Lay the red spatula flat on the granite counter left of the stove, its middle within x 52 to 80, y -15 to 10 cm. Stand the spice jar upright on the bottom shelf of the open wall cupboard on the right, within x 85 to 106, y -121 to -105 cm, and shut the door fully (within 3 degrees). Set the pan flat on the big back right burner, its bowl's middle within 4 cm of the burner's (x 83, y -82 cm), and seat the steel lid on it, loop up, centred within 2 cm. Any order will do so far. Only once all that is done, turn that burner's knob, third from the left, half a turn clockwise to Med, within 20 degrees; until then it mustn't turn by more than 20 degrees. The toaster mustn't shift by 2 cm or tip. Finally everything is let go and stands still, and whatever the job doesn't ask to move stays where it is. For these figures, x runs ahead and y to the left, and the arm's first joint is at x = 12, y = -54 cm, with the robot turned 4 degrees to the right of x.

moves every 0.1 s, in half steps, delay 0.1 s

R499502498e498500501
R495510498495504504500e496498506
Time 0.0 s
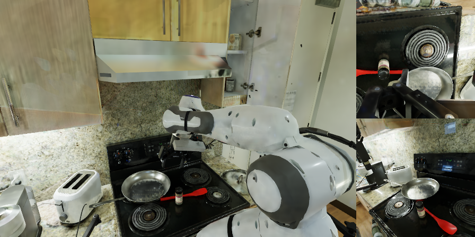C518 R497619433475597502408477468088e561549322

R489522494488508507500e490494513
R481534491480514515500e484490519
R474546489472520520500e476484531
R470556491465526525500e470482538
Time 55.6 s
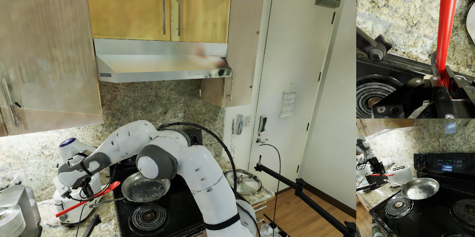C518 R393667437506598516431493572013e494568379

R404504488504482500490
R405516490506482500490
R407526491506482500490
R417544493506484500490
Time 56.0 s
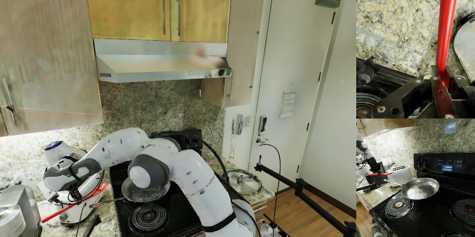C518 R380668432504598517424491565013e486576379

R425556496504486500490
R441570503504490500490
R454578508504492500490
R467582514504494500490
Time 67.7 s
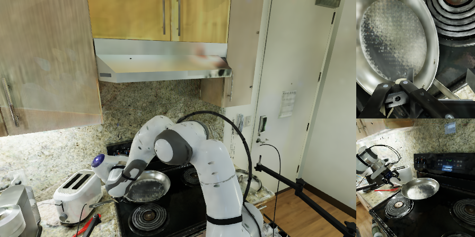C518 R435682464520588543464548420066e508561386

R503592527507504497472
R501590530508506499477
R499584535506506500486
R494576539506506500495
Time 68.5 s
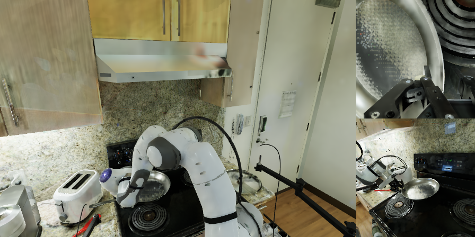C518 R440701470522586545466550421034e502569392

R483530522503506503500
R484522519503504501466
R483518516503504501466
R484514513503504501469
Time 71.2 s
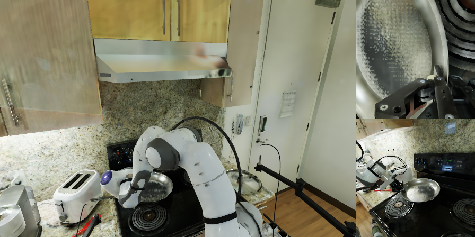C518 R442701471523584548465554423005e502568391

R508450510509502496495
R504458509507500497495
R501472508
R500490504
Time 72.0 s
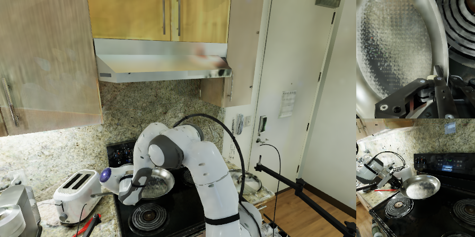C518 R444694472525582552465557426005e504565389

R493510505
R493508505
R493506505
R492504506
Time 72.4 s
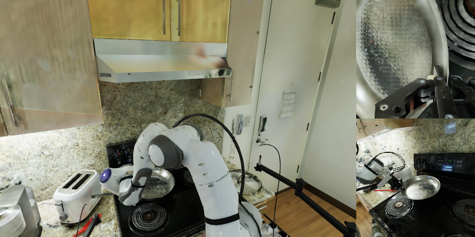C518 R445695471525582552465557426005e504565389

R490502508
R492500508
R493500505
hold
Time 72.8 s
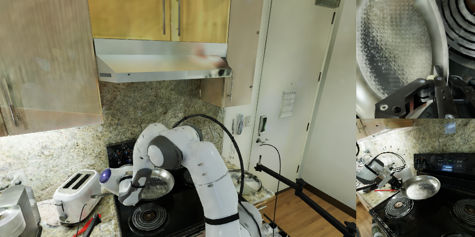C518 R444695472525582552465557426005e503566389

hold
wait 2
R516500508
R531500517500502500495
R556500531500504500495
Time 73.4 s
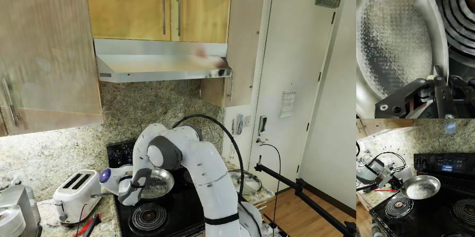C518 R444695473525582552465558426005e503566390

R577500540498506501495
R589500543498506501495
R595498541499508503495
R596494538499506503495
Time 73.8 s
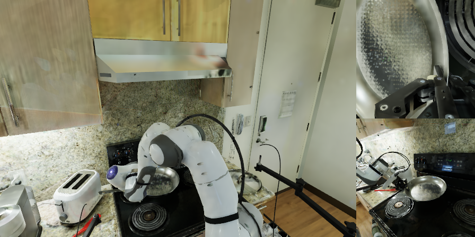C518 R455696481528581551462558428005e506566392

R594492533499506503495
R592488529497506503495
R591486527497506503495
R591484527499506503495
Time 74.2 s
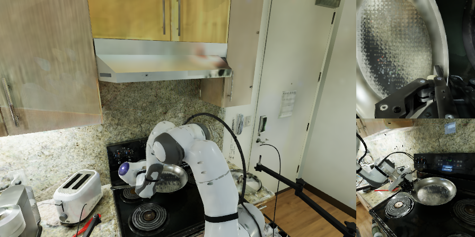C518 R468696489530581550459558429005e509566395

R591484527
R591484527499504503495
R591486527498504505495
R591486527498506505495
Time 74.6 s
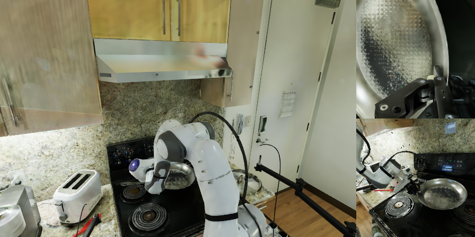C518 R479696496532581549458559431005e513565397

R589486528498506505495
R589486528500504504495
R588486529500504504495
R584490530
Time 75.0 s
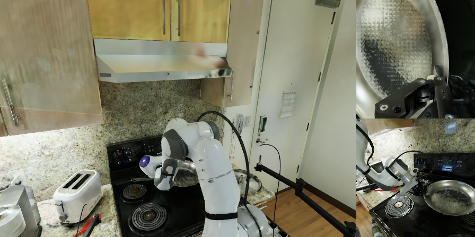C518 R494696504534581548455558432005e517565400

R582494531500504504495
R576502531
R569510532
R562522535
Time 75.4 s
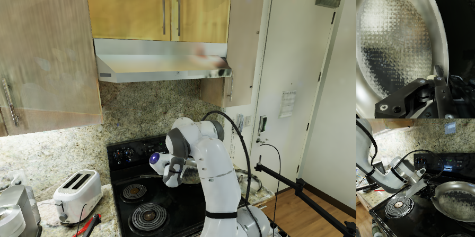C518 R507696509535581547454559434005e521566403

R555530538
R543536536498500505495
R530538535497500508495
R515534526497500508495
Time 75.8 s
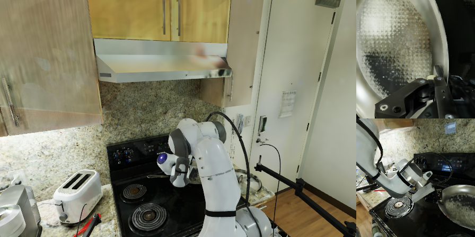C518 R516700513535582545453557433005e523568406

R504530520496500510495
R495520513498500510529
R489518505498500510529
R487518499496500510527
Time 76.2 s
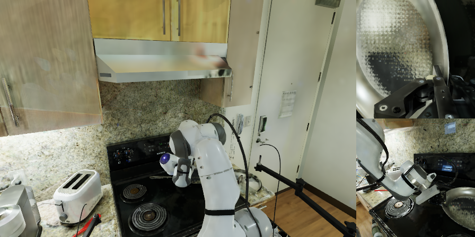C518 R518701516535582546454558432011e523570409

R490524491496502510518
R492532482493502509510
R496538474491502510500
R496538474491502510500
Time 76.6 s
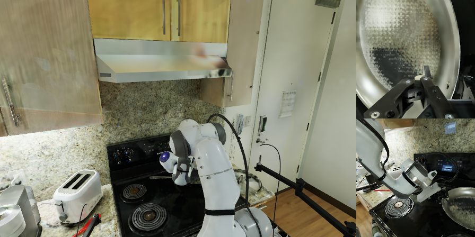C518 R517699519535581547454558433034e523570409

R497534477492502508500
R498524484496502506500
R497510493
R497502497
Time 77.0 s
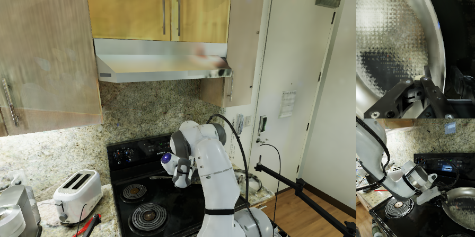C518 R516704516532584544451554431034e524571410

R498496501
R498496501
R495482493
R490468487
R483444475
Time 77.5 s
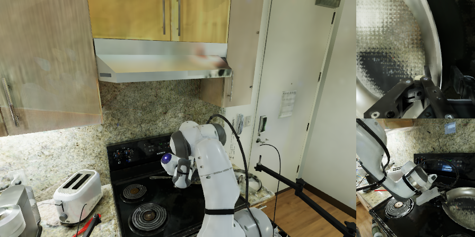C518 R516704515531584544451554431034e524571410

R481422465
R486404460
R492392460500502494500
R499388461499502492505
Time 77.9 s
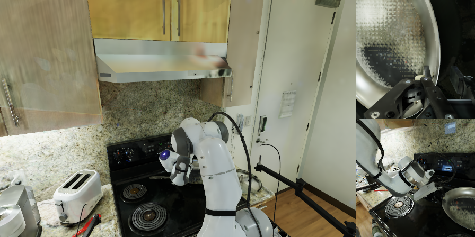C518 R512696514529585545450553432034e525566406

R502388462497502493505
R504392464497502493506
R505394465498500494500
R506396467498500494500
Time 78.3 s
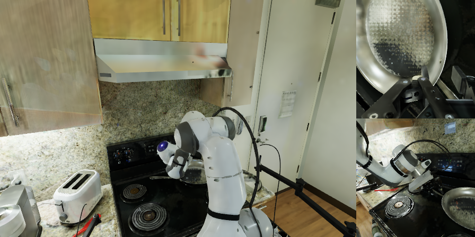C518 R510681512529584545450554432040e528559397

R506398467498502494500
R506398467498502494505
R504398468498502494505
R507426471498502494500
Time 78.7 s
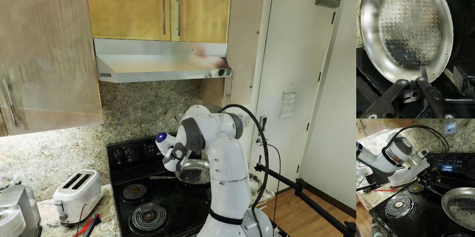C518 R509667510530584545450554432044e532553390

R509454475498502494500
R511480478496502495500
R512494482496502495500
R511498485496502495500
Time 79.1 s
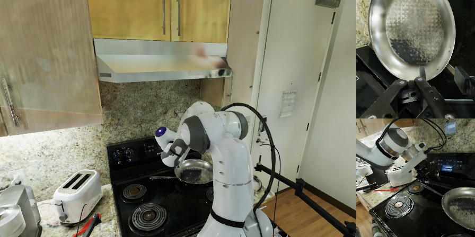C518 R509660508530584545451554432046e534551385

R508496488
R503492492
R500492496
R499494498
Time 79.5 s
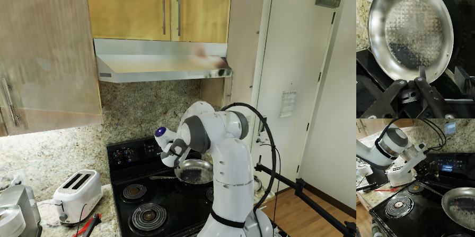C518 R510660507532584544451554431046e534550385

hold
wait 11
R502504504e499502503
R509508507499504503500e499504507
R524516512495510504500e497506514
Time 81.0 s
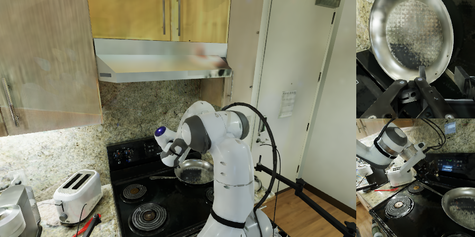C518 R510659507532584544451554432046e534550384

R539526516492516508500e497512523
R556536525491522510500e495516535
R570544534487528512500e492524544
R583550544488534513500e491530556
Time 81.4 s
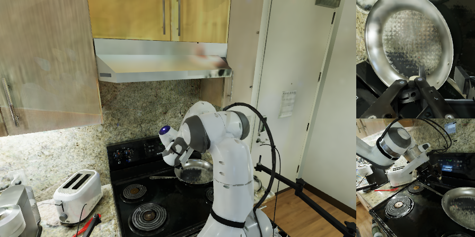C518 R517663506532587537443549434046e534551386

R594554550487538516500e490536565
R605558554488542518500e490542571
R616560556489544520500e492546575
R623560557491546521500e493550577
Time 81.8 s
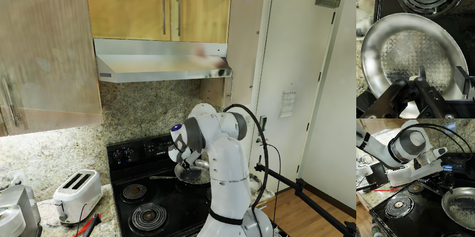C518 R531670510529593524426538444046e534554392

R630558559493548520500e495556578
R635556561496548521500e496560580
R641552563500548522500e499564581
R645548563502548521500e500568580
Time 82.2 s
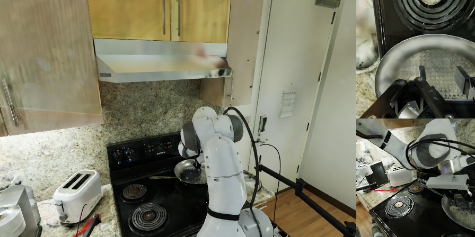C518 R551677515521597515410525464046e534560401

R648542565506546519500e502572579
R648536565509544518500e503574576
R647528567513542516500e506576573
R645520568517538515500e507578570
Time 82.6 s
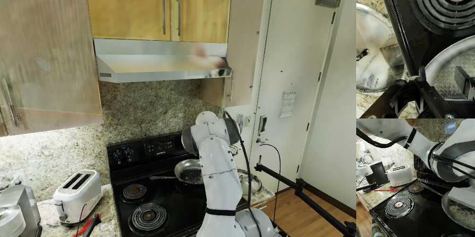C518 R573682522512598515402514489046e535567409

R640514568520534511500e510578567
R638508566521530509500e513578562
R631502567522526506500e514578559
R624496566523524503500e516576554
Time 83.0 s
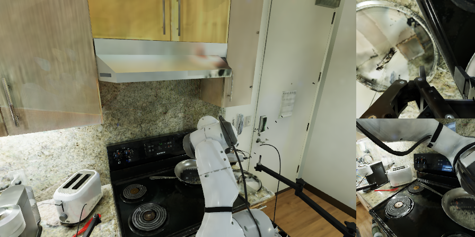C518 R594681529508597524401506509046e536575416

R615492563523520503500e516574550
R604490559522516502500e516570545
R593490557522512500500e517566541
R582490553518510497500e517562536
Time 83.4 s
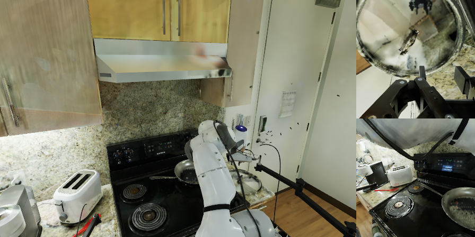C518 R610678536509593537402501521046e537582422

R571494546516506498500e517556532
R559496538512504497500e516550528
R548500532510502498500e516544524
R536506524e514536518
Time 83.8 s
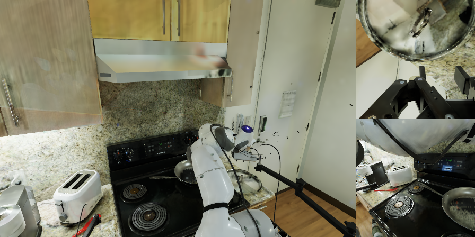C518 R619674541511588545403499525046e538587425

R525512518e512528514
R518514512
R515516509
R514514507
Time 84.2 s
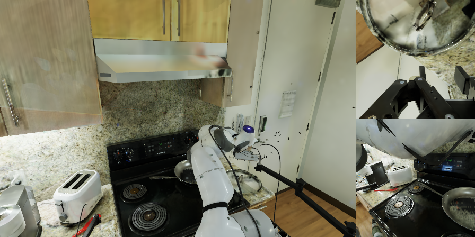C518 R621673543512587548403499525046e539589426

R514514507
R513514505
R510510504
R504506505
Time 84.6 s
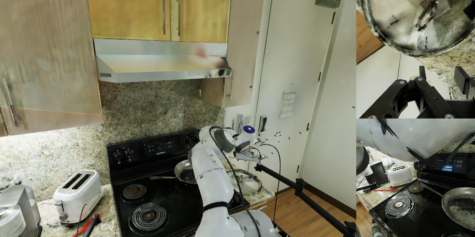C518 R622674543512588547403500525046e539591426

R497502503
R494498502
R494498500
R496498500
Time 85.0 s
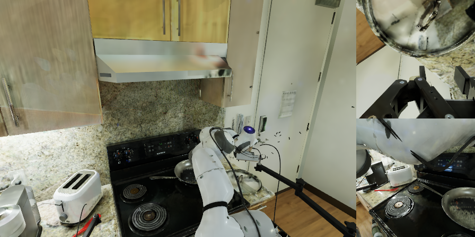C518 R623675544512588547403500524046e540592427

R497498497
R497498497
R497498497
R497498497
R497498497
R497498497
R497514497502510499500
R497530497504518498500
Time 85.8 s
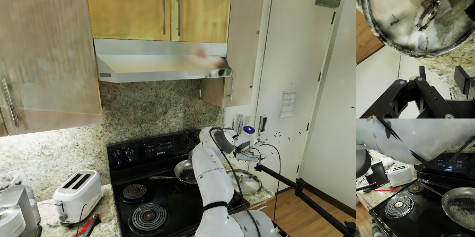C518 R622675544512588547403499525046e540592427

R498558494507530495500
R499582492509538490500
R502598490510544487500
R504606490508548484500
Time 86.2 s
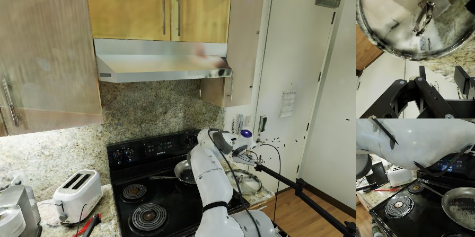C518 R621682544516586548407496537046e537595428

R507604491508548484500
R510600494508548484500
R517592499510544483500
R522582506509538485500
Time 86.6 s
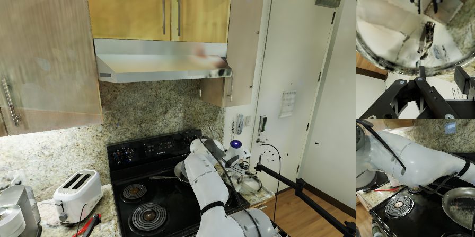C518 R619698542530584545419497558046e531606430

R524554512507524486500
R531542522505514485500
R535530527505508485500
R535524531504504488500
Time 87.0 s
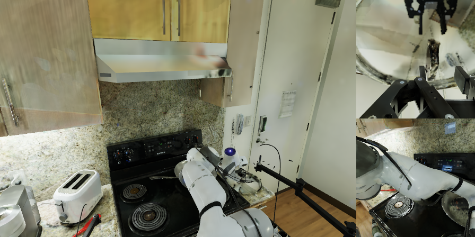C518 R620709542537583542428497569046e529616431

R532516526502502488500
R532516526502500488500
R530514525502498488500
R527514523500498489500
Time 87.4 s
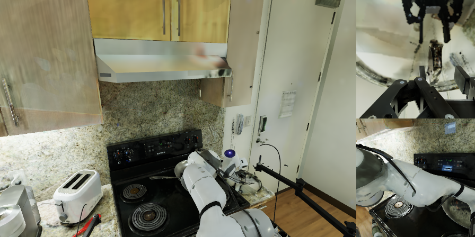C518 R622712544539582542429497571046e531621432

R524514522500498489500
R523510519500498489500e526524505
R521510519500496489500e526522505
R521512519501496491500
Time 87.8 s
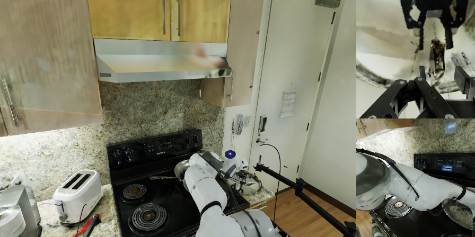C518 R624714545540582542429498571046e534624433

R519512520501496491500
R518508517501498491500
R514506514501498491500
R512504513501498491500
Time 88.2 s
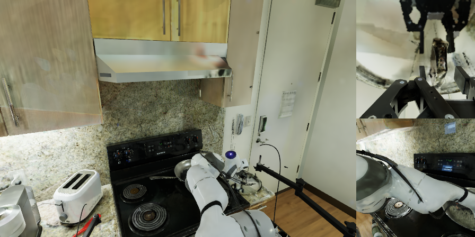C518 R625715546539582542429498571046e536625433

R511504511501496491500
R511502511501496491500
R510502509500498494500
R507504506
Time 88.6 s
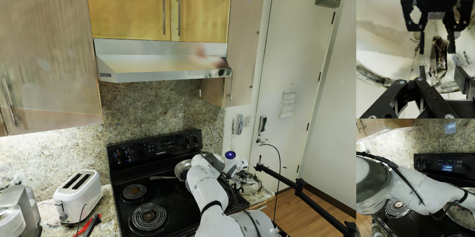C518 R625716547541581543429499570046e536626433

R503502503
hold
hold
R500496500
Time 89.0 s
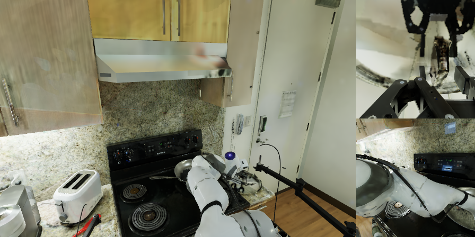C518 R626716548542580543428500570046e537627433

R501496497
R501496497
R501498497
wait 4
R499500498500500500489
R499502498500500500489
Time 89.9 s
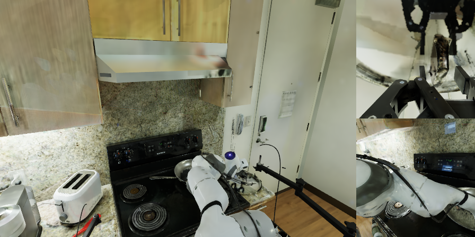C518 R626716548542580543428500570045e537627433

R499502498500500500481
R499502498500500500489
R499502498500500500466
R499502498500500500475
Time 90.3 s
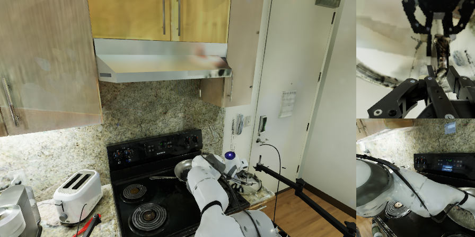C518 R626716548542580543428500570024e537627433

R499502498500500500476
R499502498500500500484
R499502498500500500486
R499502498500500500486
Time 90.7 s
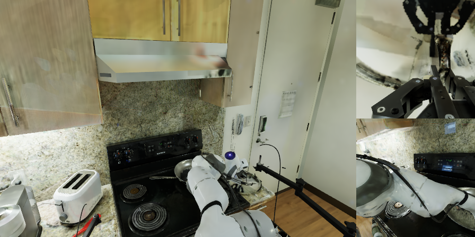C518 R626716548542580543428500570014e537627433

R499502498500500500486
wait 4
R502492499
R506484498
R507458497
R510434498e496446500
R510406498e490428498
R507378501
R503360501
R499354498
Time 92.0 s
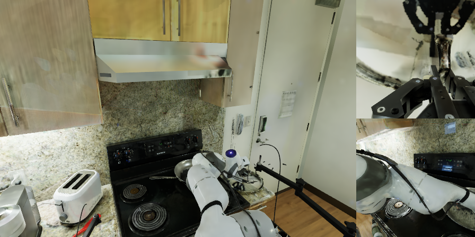C518 R629709548543579543429501570014e536623433

R496358495
R497364493
R498368490
R500370489
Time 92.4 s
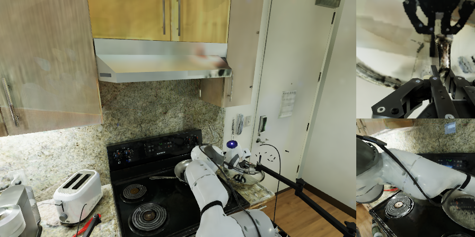C518 R629693548543579543430500571014e534614432

R498398490
R496426491
R495450493
R496464495
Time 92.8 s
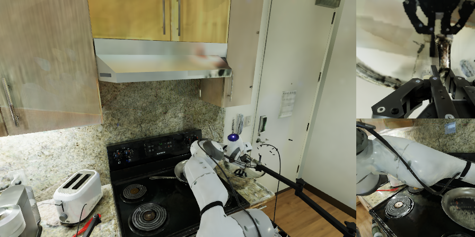C518 R629683547543579543430499571014e533608431

R497466497
R497464499
R496464502
R498470501
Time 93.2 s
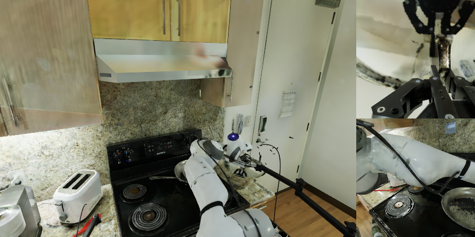C518 R629681547543580543429500570014e532606430

R497482499
R499494498
hold
R500508500
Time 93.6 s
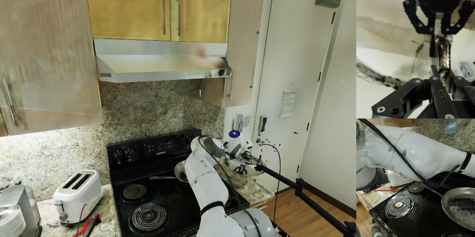C518 R629678547541580543428500570014e532603430

R499508503
R500506504
R502504506
R504504505
